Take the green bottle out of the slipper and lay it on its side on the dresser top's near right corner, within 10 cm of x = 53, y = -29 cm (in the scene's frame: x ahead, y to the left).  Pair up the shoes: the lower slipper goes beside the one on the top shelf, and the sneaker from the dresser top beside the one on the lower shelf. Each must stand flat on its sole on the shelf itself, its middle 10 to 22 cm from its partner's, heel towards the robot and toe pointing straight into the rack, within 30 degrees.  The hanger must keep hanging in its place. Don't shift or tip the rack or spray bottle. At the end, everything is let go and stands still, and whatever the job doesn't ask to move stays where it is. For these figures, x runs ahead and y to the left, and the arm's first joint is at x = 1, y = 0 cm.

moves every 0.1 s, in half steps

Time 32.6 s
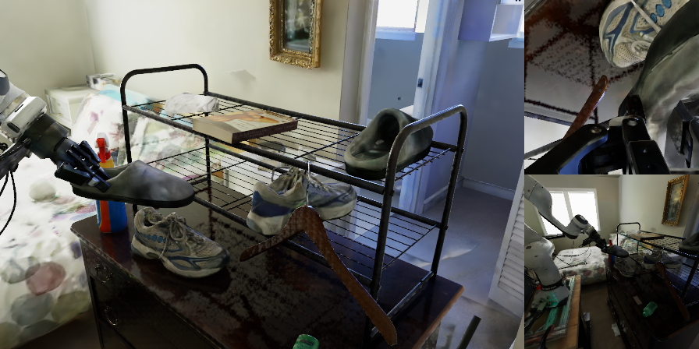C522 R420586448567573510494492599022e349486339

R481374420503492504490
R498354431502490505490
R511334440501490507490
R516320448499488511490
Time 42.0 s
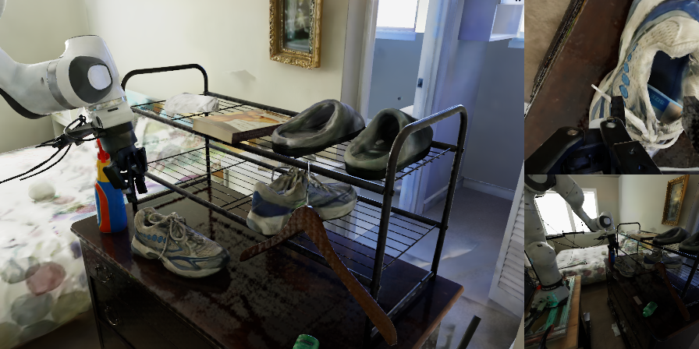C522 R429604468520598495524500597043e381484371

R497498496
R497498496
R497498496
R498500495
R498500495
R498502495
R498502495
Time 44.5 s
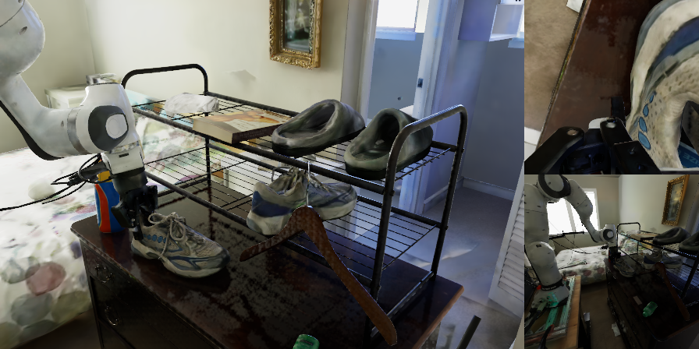C522 R431628467515599494537500593041e386490385

R514510507499502497460
R514510507499500497461
R515510506499500497472
R512510506499500497480
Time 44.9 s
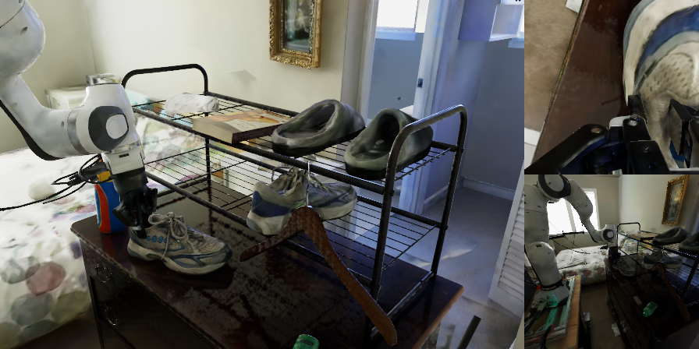C522 R431628467515599494538500593021e386490385

R512510506499500497480
R512492504499492497480
R511474501499486497490
R507462490499478497490
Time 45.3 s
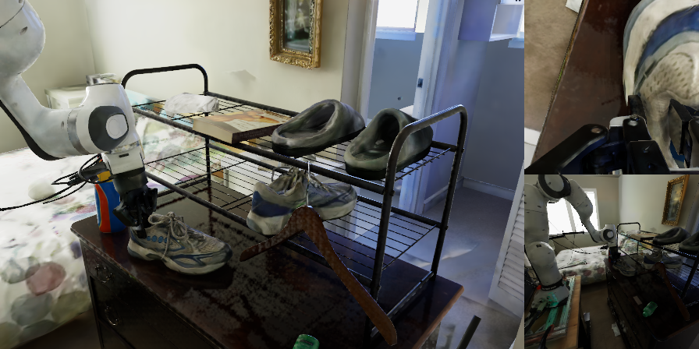C522 R431628467515599494537500593021e386490384

R506452480499472497490
R494450459499468497490
R484452435500466500490
R480464431500470500490
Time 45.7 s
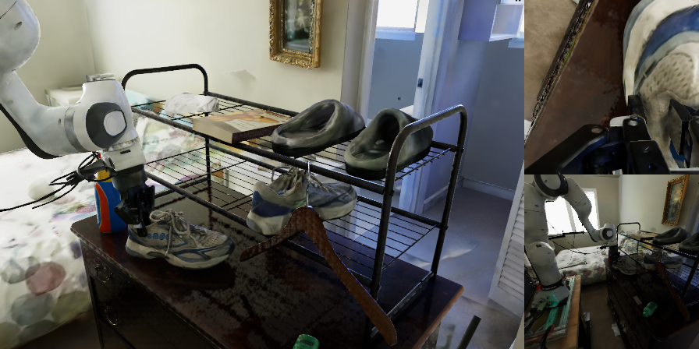C522 R432625464516599495526501597021e385489381

R480476435503476499490
R486488454503482499490
R489500469503486499490
R494506481503490499490
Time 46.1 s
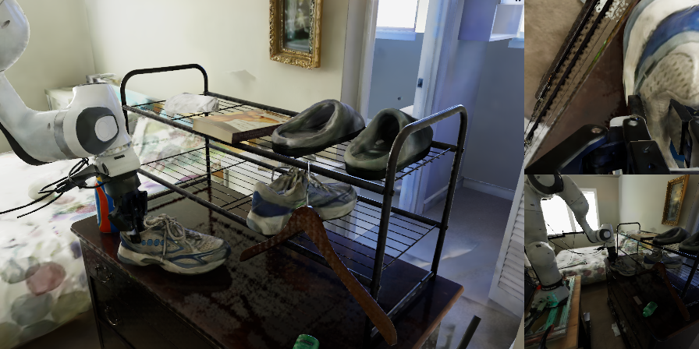C522 R430626458516599496520501598021e384487377

R498510487501492498490
R500504491501492498490
R501498494501494498490
R502494496503494499490
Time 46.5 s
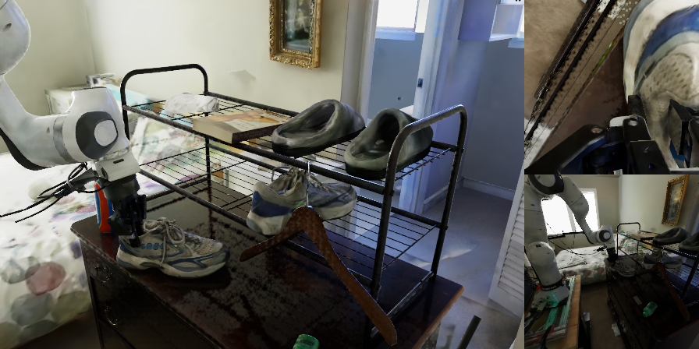C522 R430628457516599496519501598021e385487378

R500494496503494499490
R500494496503494499490
R500494496503494499490
R500494496
R499494497
R501494498
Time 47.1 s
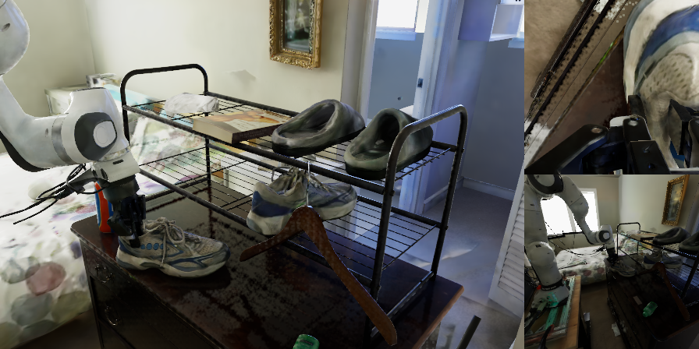C522 R430628457517599497517500599021e385487377

R501494498
R500494500
R498494499
R496494500
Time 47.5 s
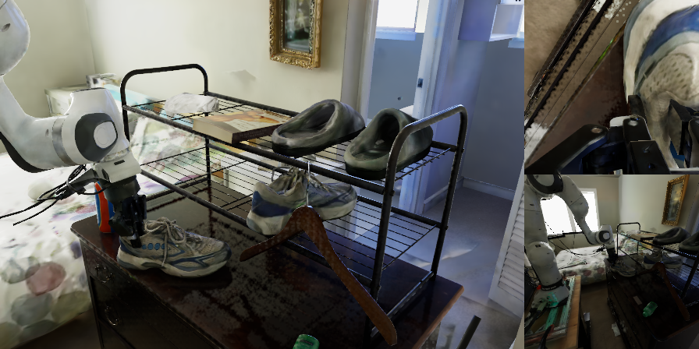C522 R430628457517599498516499599021e385487377

R496494500
R496494500
R496496498498502499520
R497498496498502499520
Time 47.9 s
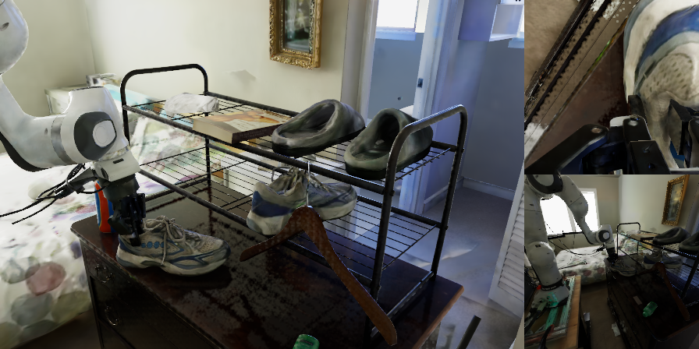C522 R430627458517598499515499599025e384487376

R498498495497502501520
R499502493497504501511
R497484494
R494464495
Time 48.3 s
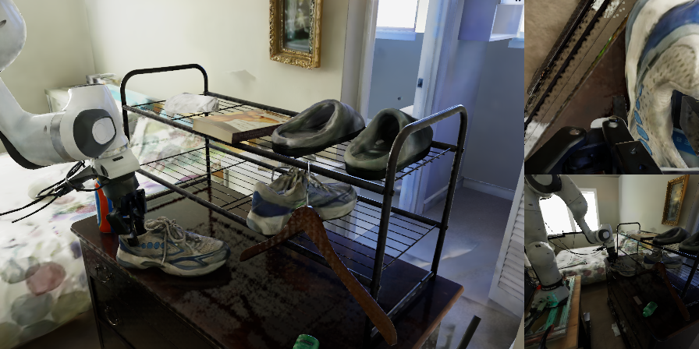C522 R430626457518598498516500599041e384486374

R487428500497500496500
R479398505498496490500
R471398512499492481500
R465412515498488474500
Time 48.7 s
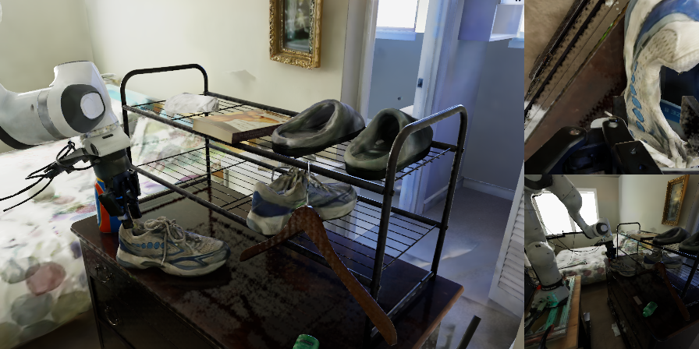C522 R428613457523597497512500599041e380483367

R455448517496490464540
R446478517496492460540
R426510520495494445540
R410528525496494435535
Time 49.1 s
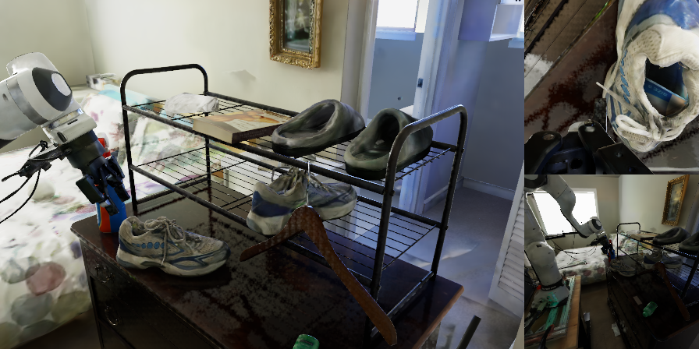C522 R421606459547588497507500600068e375483364

R397536532498494427526
R391544540498492427517
R412544540498494440507
R430542543498496456500
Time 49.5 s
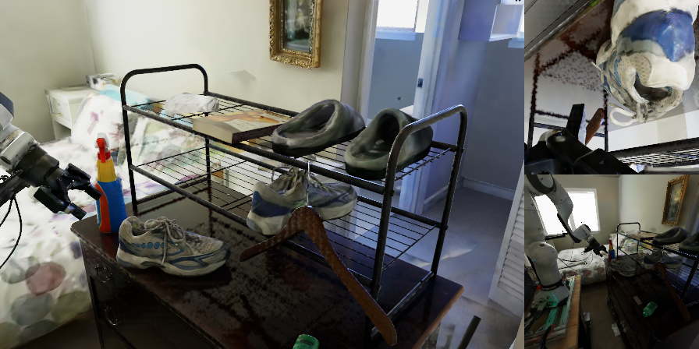C522 R407608461576565499503499600089e371484373

R462538539497500476500
R482532531497500489500
R492528523
R493524517
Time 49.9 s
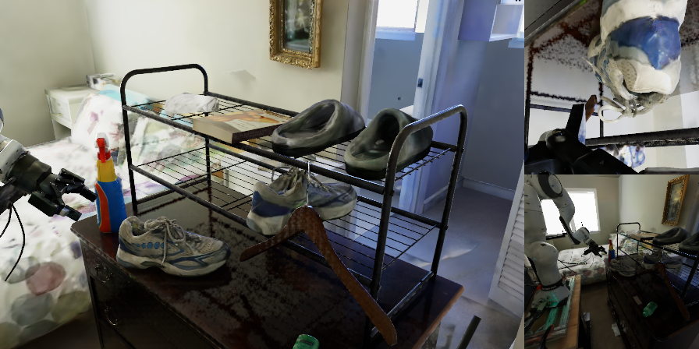C522 R404610463581558499502499600089e371487381

R491522513
R492522511
R490522511
R494518508
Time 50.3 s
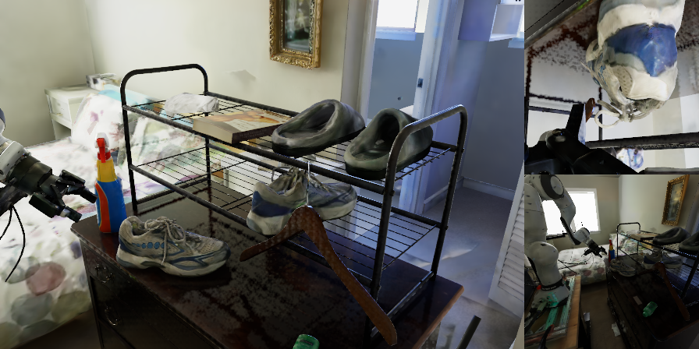C522 R404612465581559498502500600089e371488383

R495512504
R499504502
hold
R503494499
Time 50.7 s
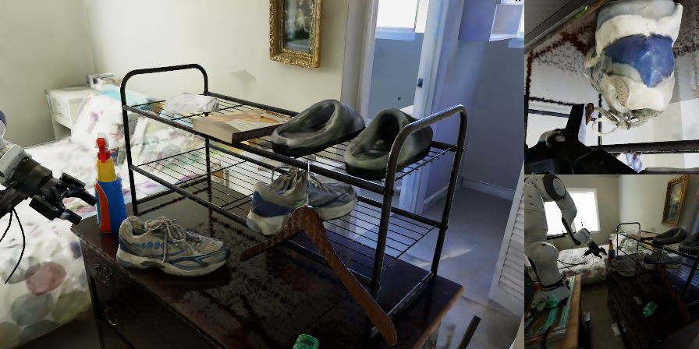C522 R403613465581559498502501600089e371489385

R501494498
R501494498
R501494498
R501496498
R501496498
R501496498
R499496497
R500496496
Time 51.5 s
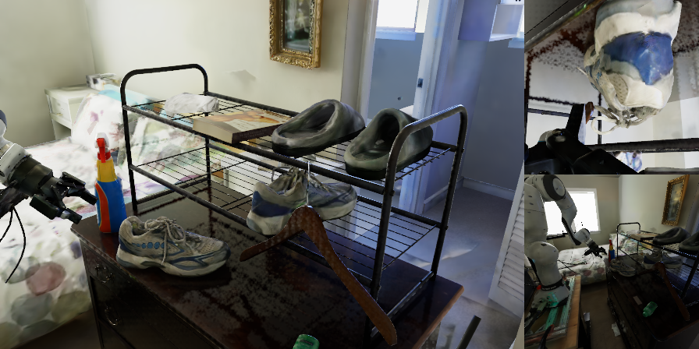C522 R403613466581559498502500600089e371489385

R500498496
R500500496
R500500496
R500502496
R500500496
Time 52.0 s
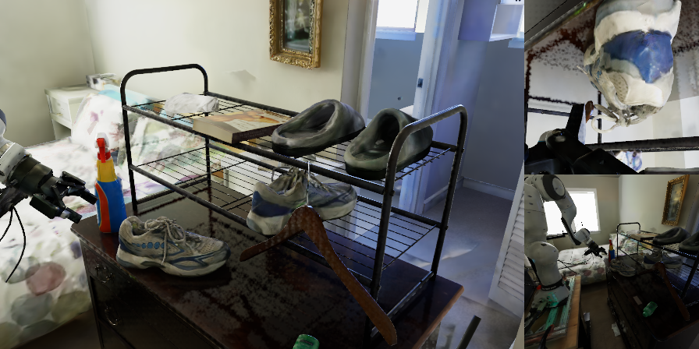C522 R403613465581559498502500600089e371488384

hold
hold
hold
hold
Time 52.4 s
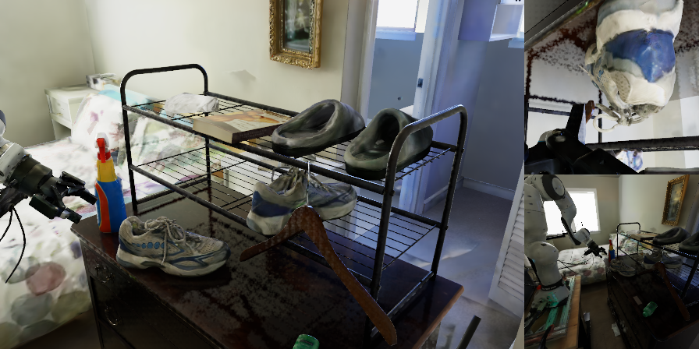C522 R403612465581559498502500600089e371488384

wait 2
R512512502500502496500
R526522502500502491500
R552542505500504482500
R572562508500506475500
R582578511500508470500
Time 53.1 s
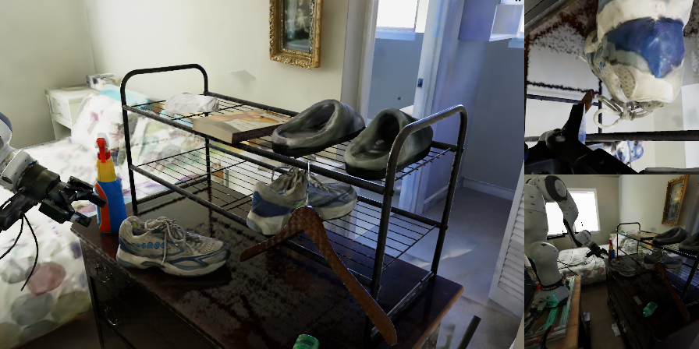C522 R411615464586552498503500600089e372490388

R586584518500510470500
R579576521500508478500
R572566522501506485500
R567550519502504492500
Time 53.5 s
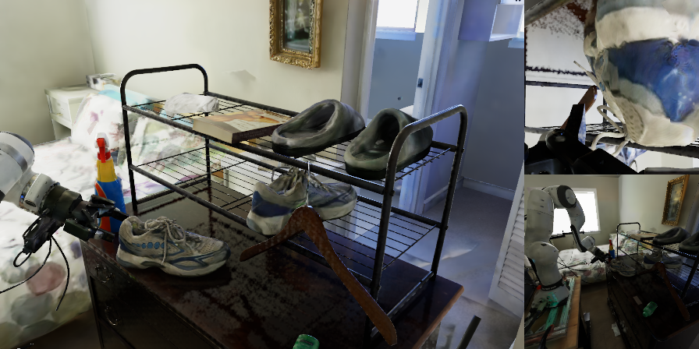C522 R422624464591542495505501600089e375497399

R565538514503504495500
R557530512
R550528513
R541530512
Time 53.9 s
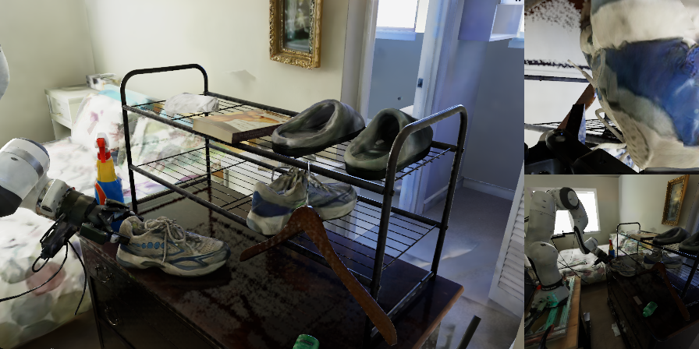C522 R430625464592539494506501600089e377499402

R535532511
R523532512
R517530511
R511530510
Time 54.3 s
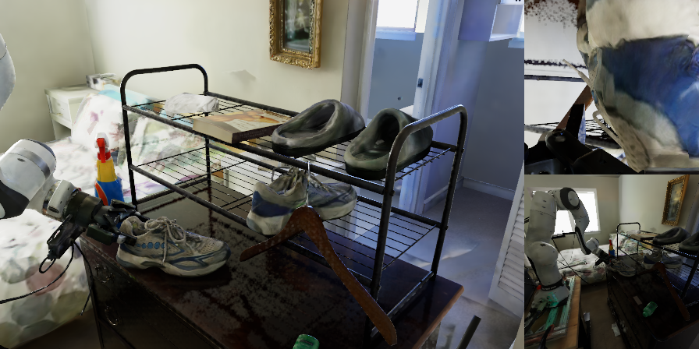C522 R433626464592539494506501600089e378500402

R508528511
R506528510503502504460
R506528510503502504460
R506526510503502504460
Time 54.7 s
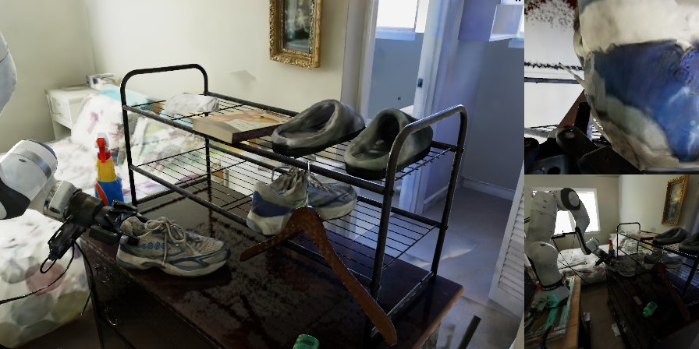C522 R433627465592539495506500600081e378500403

R506524505501502503460
R506524505501502503460
R506524505501502503460
R499506497501502507490
R491490491501502512490
R480462478501502523490
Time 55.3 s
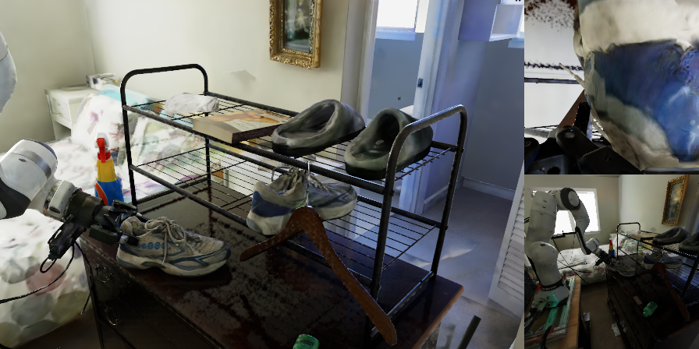C522 R433626465591540495506500600081e378499401

R467434467502502535490
R453400455503500547490
R446372444504500554490
R448342439500490543490
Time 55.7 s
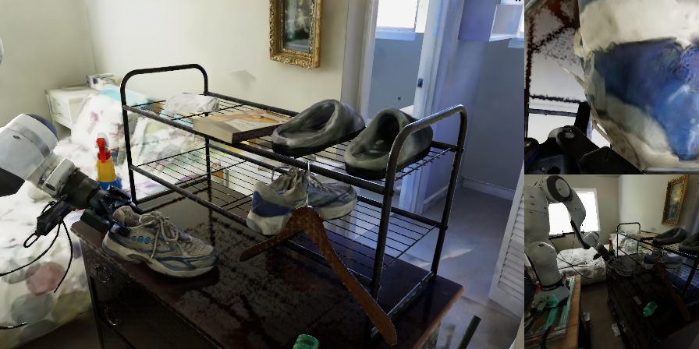C522 R429618463580559494508499600081e378490386

R456326437500480530490
R464318440499472515490
R465322441499466506490
R472342440497458501490
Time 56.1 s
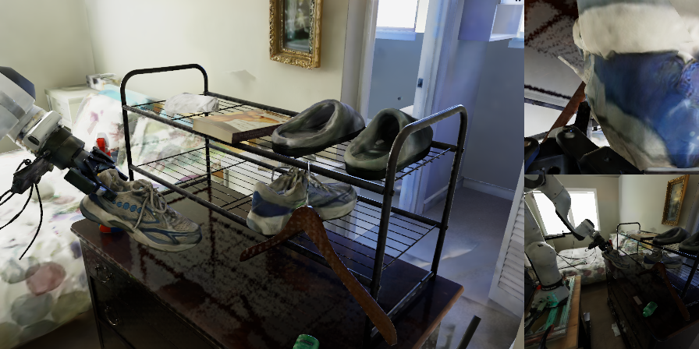C522 R425594459575566504495499600081e372482358

R477362441498452499490
R483400442498454499490e469522305
R488428444498458499490e481530330
R491456457498470499490
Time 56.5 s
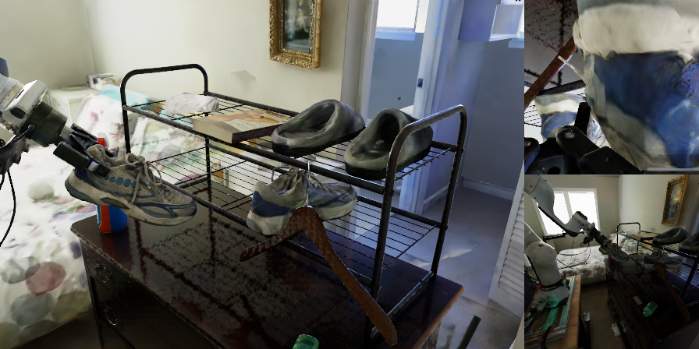C522 R423580453572566519475499597081e367483336

R491474470499480497490
R493484483499488497490
R493488492499490497490
R496486498499492497490
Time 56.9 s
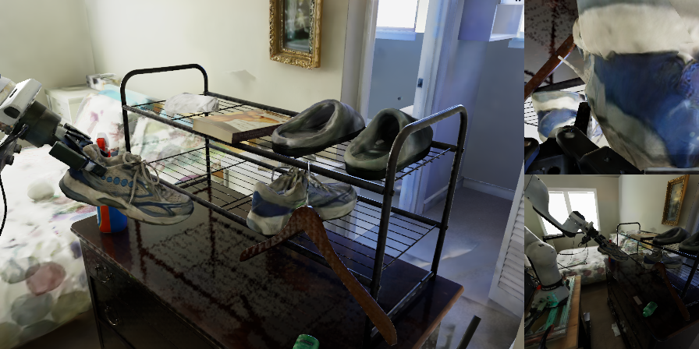C522 R422579451571566522471499596081e366485329

R498486499499494497490
R499486497
R499488497
R500494496
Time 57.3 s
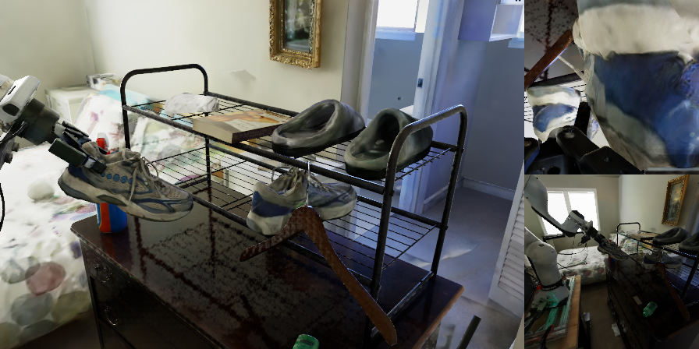C522 R422577451571566524468500595081e367485327

R499498497
R501500498
hold
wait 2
R514494503501500494490
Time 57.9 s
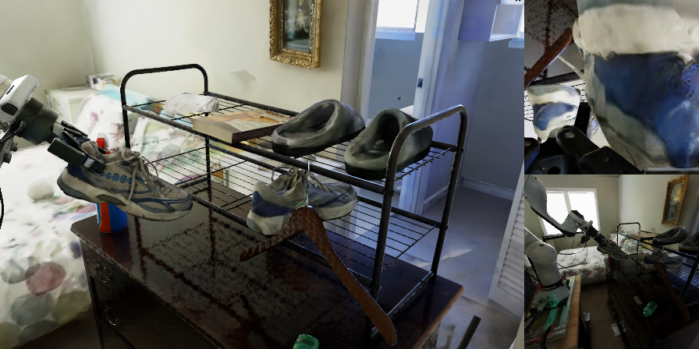C522 R422577450571565525468500595081e366485326

R526486502504498488490
R547484509504496488490
R562486515505496491490
R575492521506494497490
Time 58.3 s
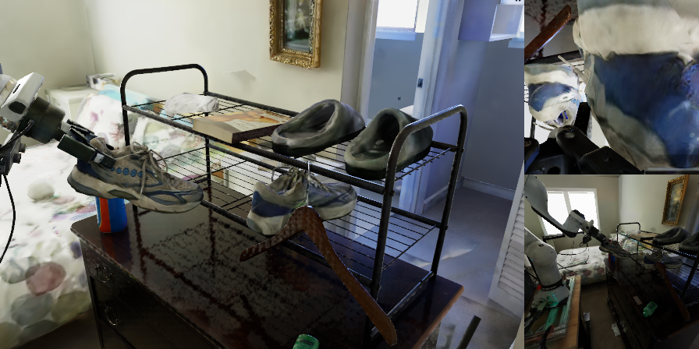C522 R428574451574561527464502593081e366485327

R579498530505492498490
R581504535504490500490
R582508543502490501490
R573518545503490499490
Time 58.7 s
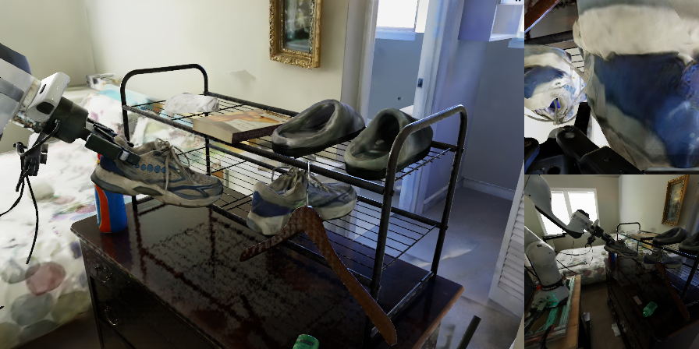C522 R439574453574559532459501591081e368484330

R566524546505492496490
R556532543508492493490
R549538544511494492490
R548542543511494492490
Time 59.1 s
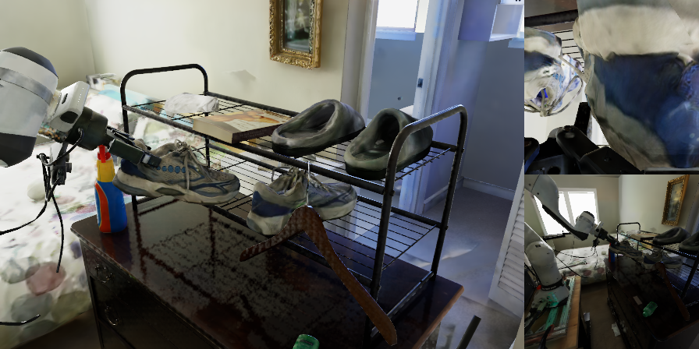C522 R447577456576553537454503589081e370483338

R548542543511494492490
R546540542510494494490
R542536540512496495490
R540534539512496495490
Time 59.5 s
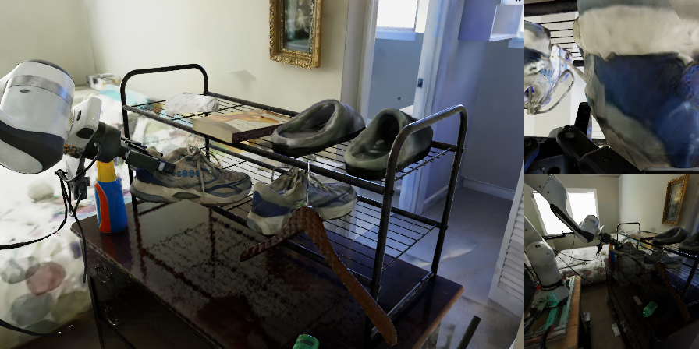C522 R453581460577547542451503587081e374482346

R541532537513496493490
R541528535511498492490
R541526533511500492490
R531520527509502496490
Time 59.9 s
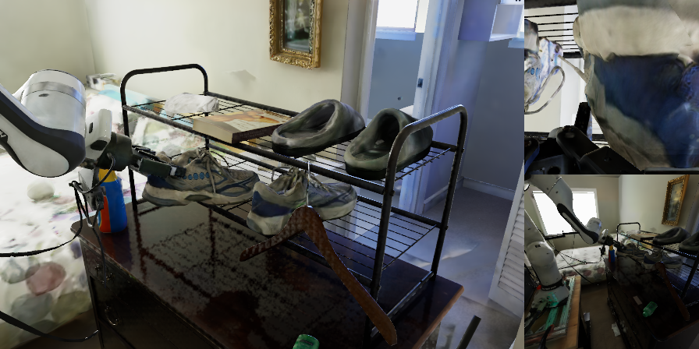C522 R457584463578542546448503585081e377482352

R523514521507502499490
R514510516506504501490
R511506513505504503490
R511506510505504503490
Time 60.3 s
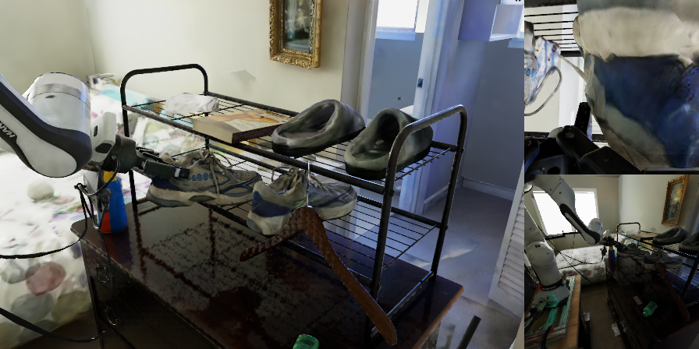C522 R458585464578541547448502585081e378482355

R509506509505504503490
R507506508
R506506505
R503504504
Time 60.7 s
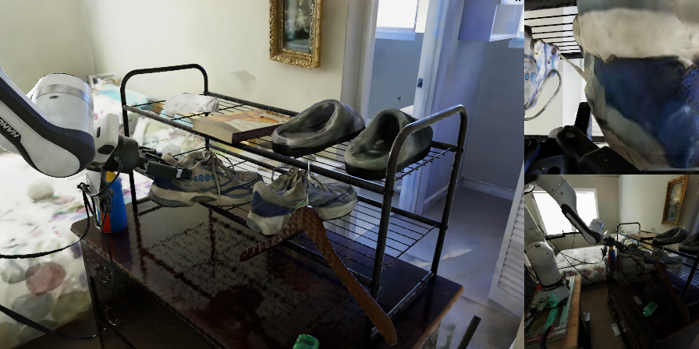C522 R459586465579541546449500586081e378482356

hold
hold
R497496501
R497496501
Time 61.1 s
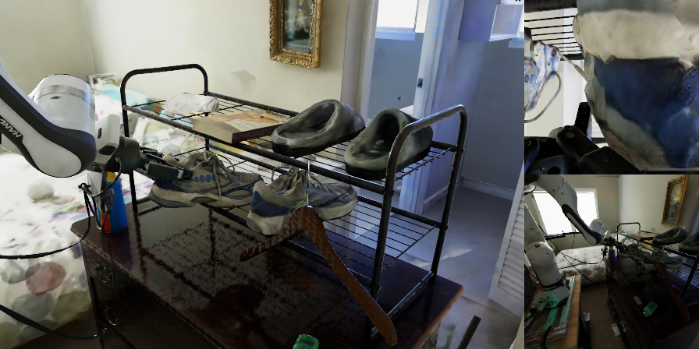C522 R460586466579541546450500586081e379482357

hold
hold
hold
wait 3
R510500503502498496490
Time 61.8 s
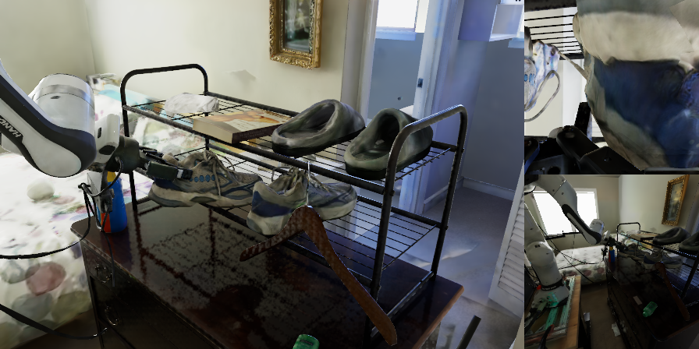C522 R460586466579541546449500586081e379482357

R521500511503498495490
R534504518504496493490
R542510524504496493490
R548516529504496493490
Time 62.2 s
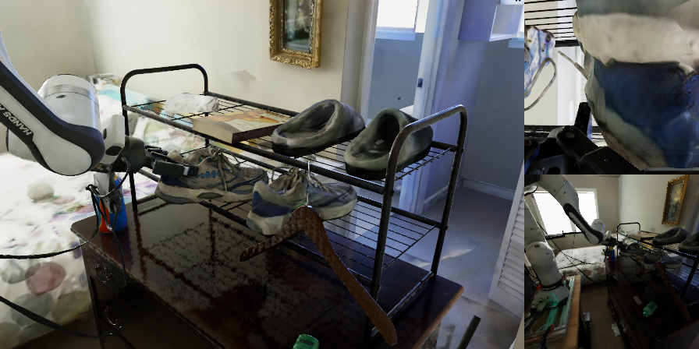C522 R463584467579536549447500585081e380482359

R550518530504496493490
R550520533503498495490
R551520531505498496490
R553520532502498496490
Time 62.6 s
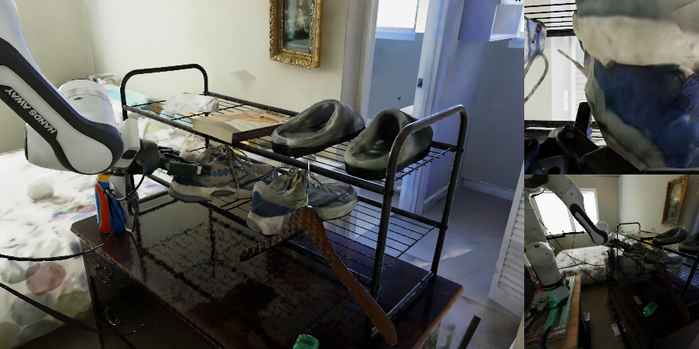C522 R469585472580531551446500584081e383483365

R553520532501496498490
R554518530
R554518530501496498490
R549518528
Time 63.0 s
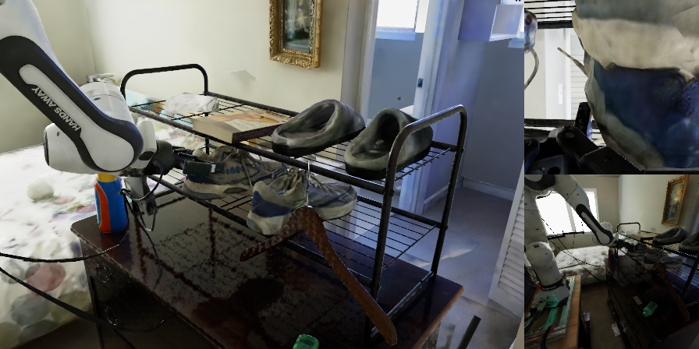C522 R476585476580528554444500583081e386485371

R545520526
R533520519
R521518511
R512518506
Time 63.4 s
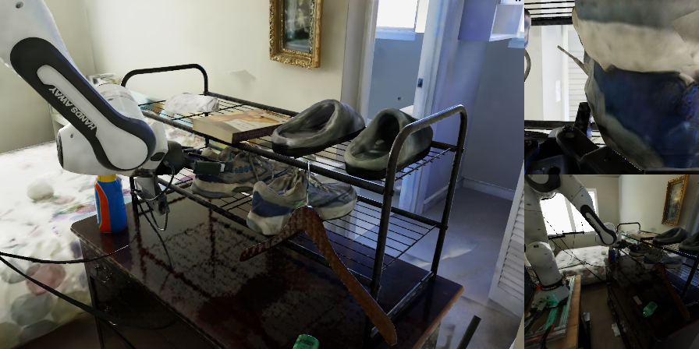C522 R480586479580527554444500583081e388487374

R508516502
R505514498
R505512498
R505512498
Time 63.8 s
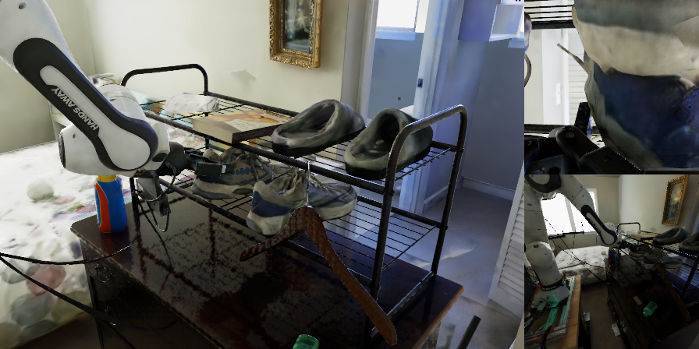C522 R480587478579528554444500583081e388487375

R503508499
R499504502
R496504503
R496504503
